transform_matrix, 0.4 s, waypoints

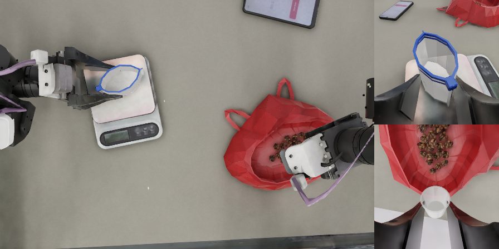R 293 -338 93, -5 10 -99, 93 37 -1, 35. L 397 86 57, 6 -100 -3, -100 -6 0, 49. Camera 302 0 706, 2 -9 -100, 2 -100 9
right matrix: -0.371 0.928 -0.045 0.293 0.923 0.373 0.097 -0.338 0.107 -0.006 -0.994 0.093; gripper: 0.035
left matrix: 0.005 -0.998 0.057 0.397 -0.031 -0.057 -0.998 0.086 1.000 0.003 -0.031 0.057; gripper: 0.049

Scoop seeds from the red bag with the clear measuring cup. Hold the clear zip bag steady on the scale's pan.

right matrix: -0.237 0.971 0.018 0.292 0.961 0.237 -0.139 -0.336 -0.139 -0.016 -0.990 0.081; gripper: 0.024
left matrix: 0.006 -0.998 0.057 0.397 -0.031 -0.057 -0.998 0.086 1.000 0.004 -0.031 0.057; gripper: 0.045
